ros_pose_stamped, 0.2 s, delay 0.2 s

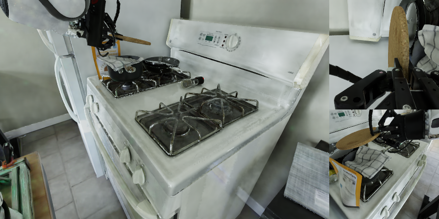R 524 292 233, 90 28 -33, -31 -9 -95, 11. Camera 228 -376 340, 53 66 -54, 79 -62 2
pose: {position: {x: 0.5236, y: 0.2923, z: 0.2326}, orientation: {x: -0.654, y: 0.485, z: -0.345, w: 0.467}}
gripper: {position: 0.0113}

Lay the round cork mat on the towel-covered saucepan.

pose: {position: {x: 0.5032, y: 0.3147, z: 0.1921}, orientation: {x: -0.650, y: 0.484, z: -0.350, w: 0.470}}
gripper: {position: 0.0000}
